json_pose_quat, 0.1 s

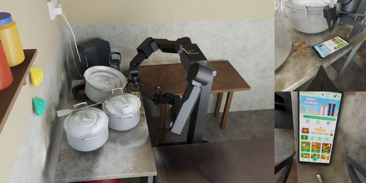R 381 -225 44, 1 14 -99, 100 6 2, 99. L 278 -54 83, 78 -54 -32, -57 -82 0, 0. Camera 525 1575 1268, -8 -82 -56, -100 9 0
{"right": {"position": [0.381, -0.225, 0.044], "rotation": [0.045, -0.683, -0.727, -0.055], "gripper": 0.099}, "left": {"position": [0.278, -0.054, 0.083], "rotation": [0.174, 0.775, -0.240, 0.558], "gripper": 0.000}}

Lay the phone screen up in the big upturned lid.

{"right": {"position": [0.377, -0.210, 0.043], "rotation": [0.052, -0.696, -0.714, -0.059], "gripper": 0.100}, "left": {"position": [0.279, -0.052, 0.086], "rotation": [0.175, 0.773, -0.239, 0.561]}}
